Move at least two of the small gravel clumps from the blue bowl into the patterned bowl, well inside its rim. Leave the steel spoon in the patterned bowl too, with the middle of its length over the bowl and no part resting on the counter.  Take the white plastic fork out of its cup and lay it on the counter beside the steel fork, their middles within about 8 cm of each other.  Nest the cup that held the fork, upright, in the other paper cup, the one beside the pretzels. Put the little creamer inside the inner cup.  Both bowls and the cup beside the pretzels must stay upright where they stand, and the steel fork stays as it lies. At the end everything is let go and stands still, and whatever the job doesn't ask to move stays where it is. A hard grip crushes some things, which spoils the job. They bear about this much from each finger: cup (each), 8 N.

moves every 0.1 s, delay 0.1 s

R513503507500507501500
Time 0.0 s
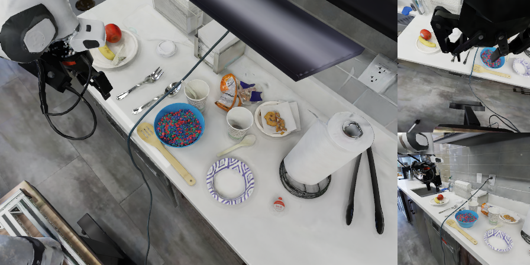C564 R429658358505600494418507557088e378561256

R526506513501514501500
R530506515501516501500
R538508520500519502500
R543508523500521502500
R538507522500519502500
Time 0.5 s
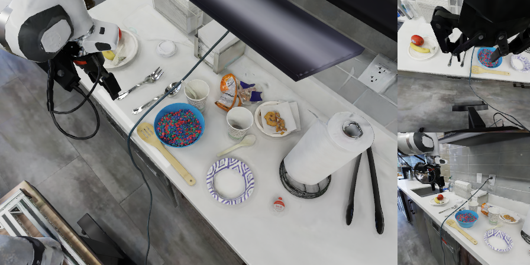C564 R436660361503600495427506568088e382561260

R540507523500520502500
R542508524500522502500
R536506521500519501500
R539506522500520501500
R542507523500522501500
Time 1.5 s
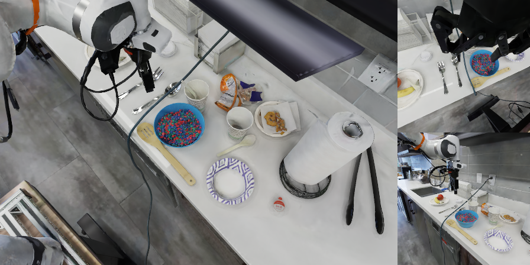C564 R463665375497600498469501595088e401568279

R539507521499522504500
R534505518499519504500
R535506519500520504500
R533507520500520504500
R531506519500519504500
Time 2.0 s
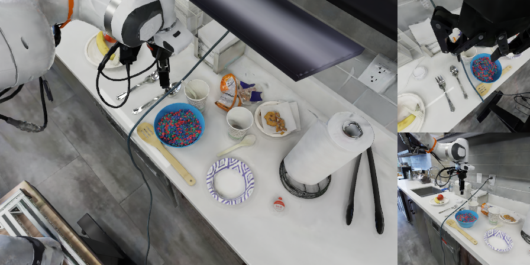C564 R475668380496600499490501599088e408573286

R522504515499514504500
R519504513499512504500
R517503511500511504500
R516502510500511504500
R514501508500510504500
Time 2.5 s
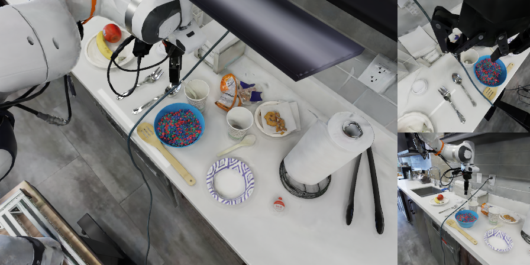C564 R483670385495600500505500600088e414579291

R512501507500509503500
R510501507500508503500
R509502506500507503500
R509502506499507503500
R508502505499507503500
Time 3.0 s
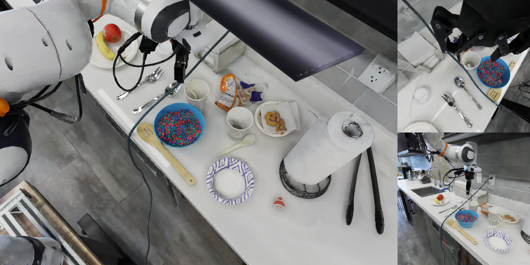C564 R488670387494600501513499599088e417582294

R506501504499505503500
R503500502500504503500
R501500501500503503500
R500499500500502503500
R500499499499502503500
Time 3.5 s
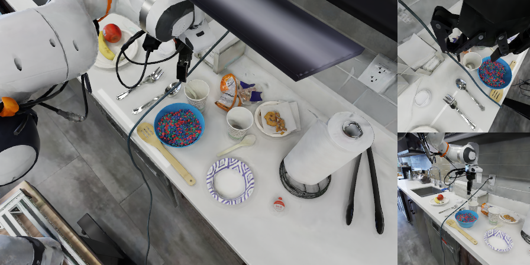C564 R489671388494600502517500599088e418584295

R500500499499502502500
hold
hold
hold
hold
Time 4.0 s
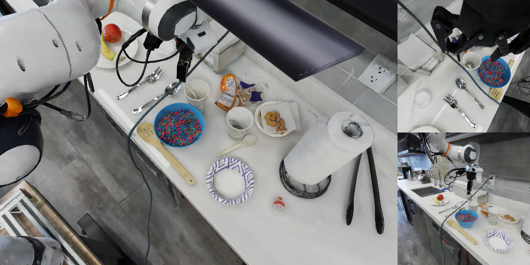C564 R489671388492600501518501598088e419585296

hold
hold
R497511501502501507460
R495522502503502514460
R496531503504502519460
